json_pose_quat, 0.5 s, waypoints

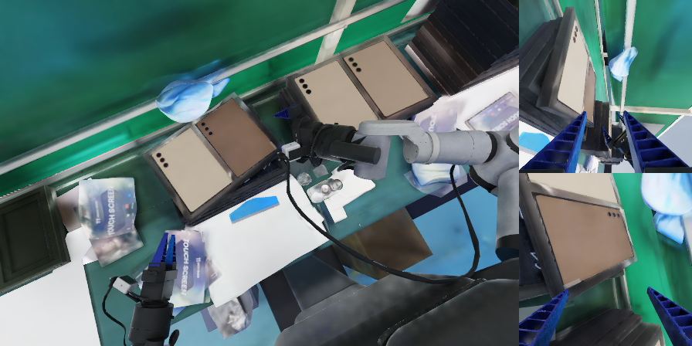R 487 -88 217, 61 49 -62, 75 -10 66, 103. L 334 317 237, 89 -43 -14, 12 -6 99, 49. Camera 267 81 866, 19 -9 -98, -42 -91 0
{"right": {"position": [0.487, -0.088, 0.217], "rotation": [0.067, 0.603, 0.668, 0.431], "gripper": 0.103}, "left": {"position": [0.334, 0.317, 0.237], "rotation": [0.555, 0.639, 0.400, 0.350], "gripper": 0.049}}

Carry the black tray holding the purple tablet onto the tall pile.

{"right": {"position": [0.483, -0.095, 0.213], "rotation": [0.086, 0.590, 0.698, 0.398]}, "left": {"position": [0.334, 0.316, 0.237], "gripper": 0.050}}
